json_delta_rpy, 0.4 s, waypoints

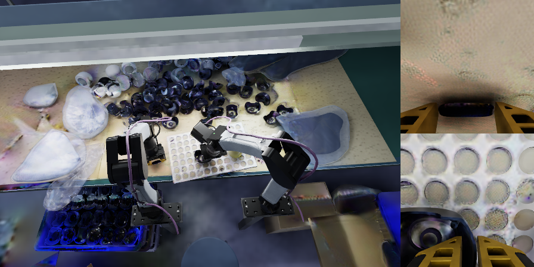R 234 -18 56, 24 2 -97, 14 -99 1, 9. L 232 241 16, -14 -4 -99, 22 -98 1, 43. Camera -160 41 921, 50 -1 -86, -6 -100 -2

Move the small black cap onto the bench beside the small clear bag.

{"right": {"position": {"x": 0.0, "y": 1.4, "z": -4.1}, "rotation": {"roll": 0.5, "pitch": -0.1, "yaw": 0.1}, "grip": 0.00}, "left": {"position": {"x": -0.8, "y": -0.9, "z": -2.2}, "rotation": {"roll": 0.0, "pitch": 0.1, "yaw": 0.1}, "grip": 0.00}}
